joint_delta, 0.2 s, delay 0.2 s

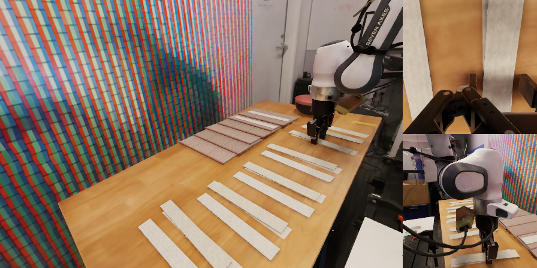R joints -20 18 6 -147 -22 165 14, 429 -89 12, -1 -7 -100, 11 99 -7, 50. Camera 187 673 396, 71 -56 -43, -65 -76 -9

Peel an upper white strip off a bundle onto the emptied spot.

R501501499502499500502499
